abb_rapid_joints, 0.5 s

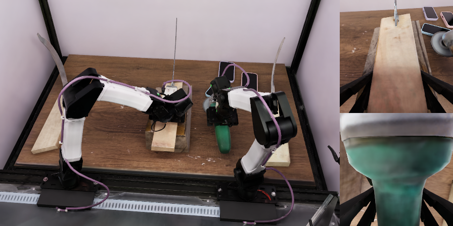R joints 21 76 43 -34 6 14, 275 -217 74, 40 3 -92, 10 -99 1, 63. L joints -64 104 69 -27 -40 -51, 282 -16 114, 75 -2 -66, -4 -100 -1, 81. Camera -668 -92 1045, 71 5 -70, 8 -100 0
T_ROB_R: MoveAbsJ [21.4,76.5,42.6,-33.5,6.3,14.2], vmax, fine, tool0;
T_ROB_R: g_MoveTo 63.0;
T_ROB_L: MoveAbsJ [-64.0,104.5,69.4,-27.4,-40.4,-51.1], vmax, fine, tool0;
T_ROB_L: g_MoveTo 80.8;

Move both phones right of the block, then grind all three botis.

T_ROB_R: MoveAbsJ [21.3,78.9,39.1,-27.5,6.1,14.3], vmax, fine, tool0;
T_ROB_R: g_MoveTo 21.8;
T_ROB_L: g_MoveTo 40.4;
